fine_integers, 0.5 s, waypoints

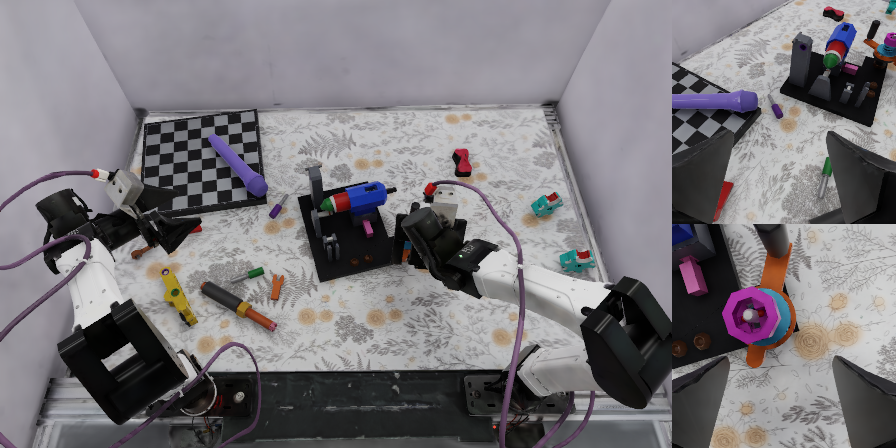R 280 -134 93, 73 4 -68, -4 -99 -11, 84. L 299 323 235, 65 -75 -9, -76 -65 1, 79. Camera -181 24 963, 51 2 -86, 0 -100 -2
27952,-13385,9256,-28074,1271,-12085,8374,29864,32277,23517,18014,-8093,16356,7886

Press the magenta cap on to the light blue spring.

30690,-11939,5667,-25934,-3102,-15150,8444,29846,32256,23545,17997,-8106,16374,7882
